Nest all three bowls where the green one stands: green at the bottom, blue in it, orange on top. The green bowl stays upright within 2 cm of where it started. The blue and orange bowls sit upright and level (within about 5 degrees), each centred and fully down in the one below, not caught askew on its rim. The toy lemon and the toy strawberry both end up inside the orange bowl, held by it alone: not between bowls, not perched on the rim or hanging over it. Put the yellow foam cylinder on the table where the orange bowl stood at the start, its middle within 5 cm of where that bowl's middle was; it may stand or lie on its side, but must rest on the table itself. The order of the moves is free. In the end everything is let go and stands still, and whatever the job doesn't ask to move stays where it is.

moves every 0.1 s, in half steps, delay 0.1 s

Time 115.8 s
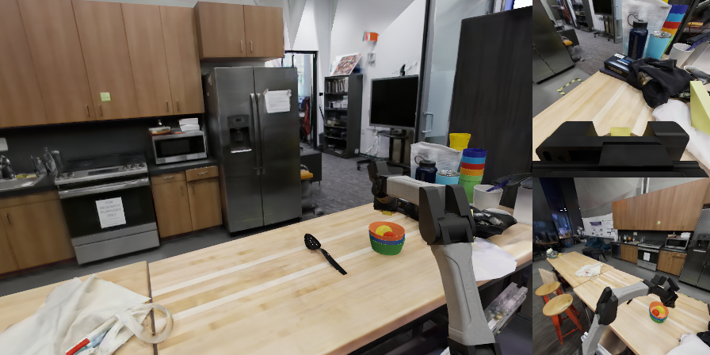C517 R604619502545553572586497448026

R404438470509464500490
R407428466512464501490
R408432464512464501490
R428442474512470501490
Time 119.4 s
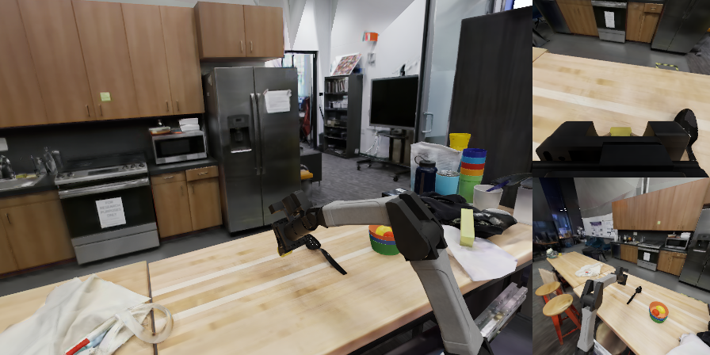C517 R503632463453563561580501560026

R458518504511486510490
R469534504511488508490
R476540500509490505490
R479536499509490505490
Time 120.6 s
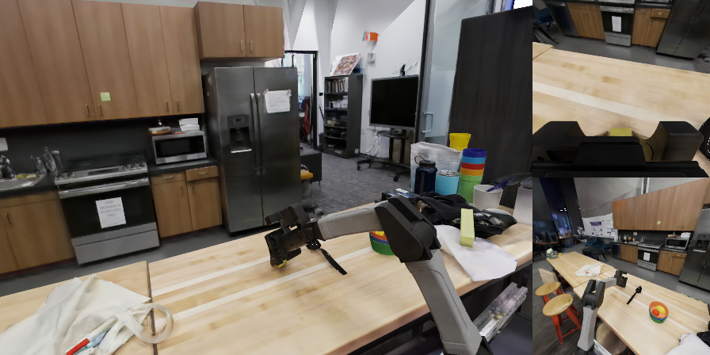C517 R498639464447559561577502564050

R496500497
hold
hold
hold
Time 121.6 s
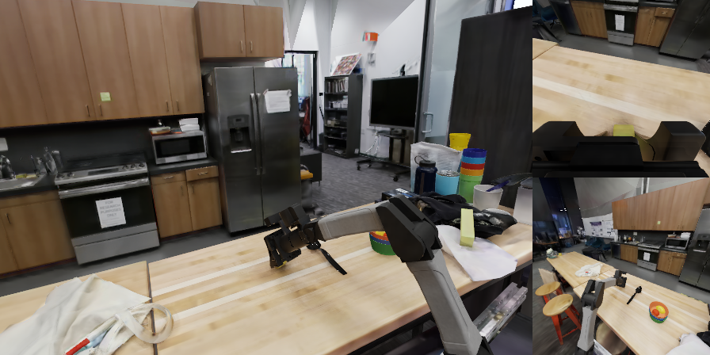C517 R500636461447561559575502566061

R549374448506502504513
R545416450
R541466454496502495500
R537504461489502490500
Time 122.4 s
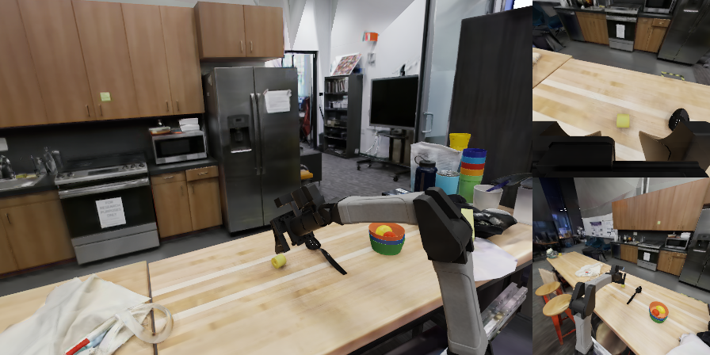C517 R506620454445557561575502566074

R518482483
R516480486
R511484490
R507496497
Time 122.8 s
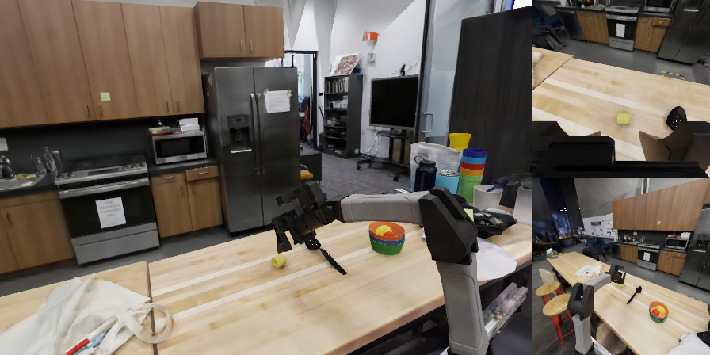C517 R507617452445557561575502566074

R503504501
R502508504
R500506504
R500504504
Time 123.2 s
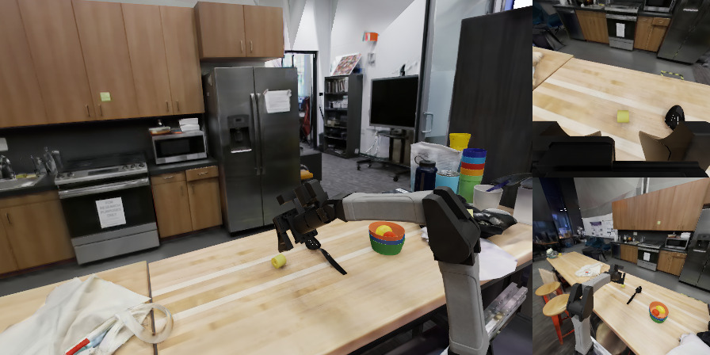C517 R508617452445558561575501566074

R497504504
R497504504
R497504504
R497502504
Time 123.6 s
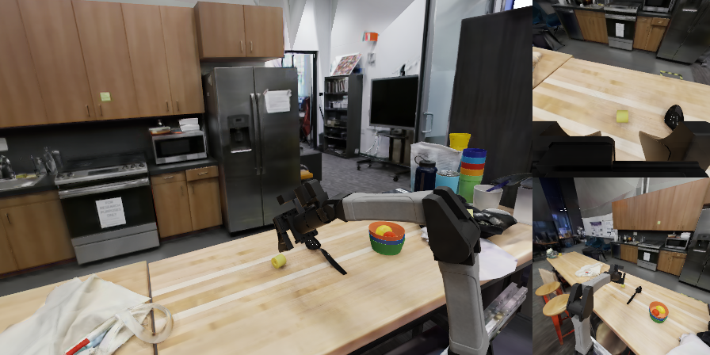C517 R508617452446558561575501566074

R496502502
R496502502
R497502504
R497502504
R496502502
R497502504
R497502504
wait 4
R498496501
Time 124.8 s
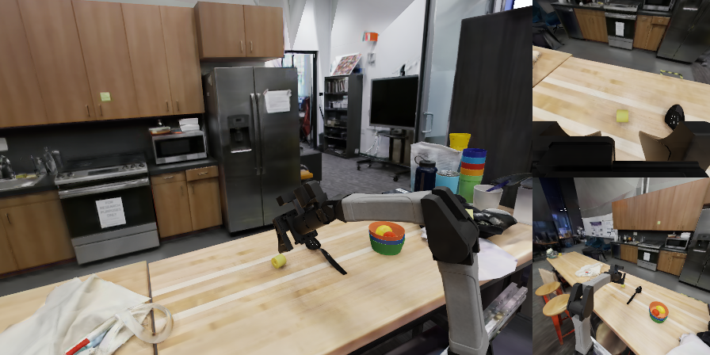C517 R508618452446558561575501566074

R498496501
R498494501
R498494501
R498496501
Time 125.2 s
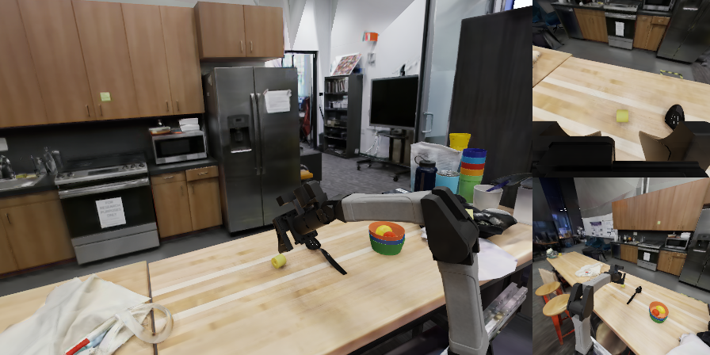C517 R508618452446558561575501566074

R498496501
R498496501
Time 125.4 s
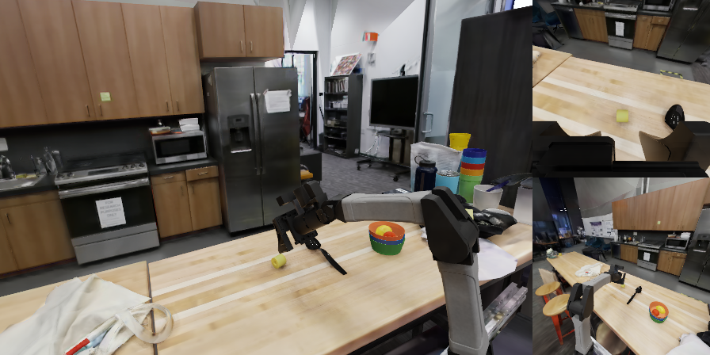C517 R508618452446558561575501566074

done
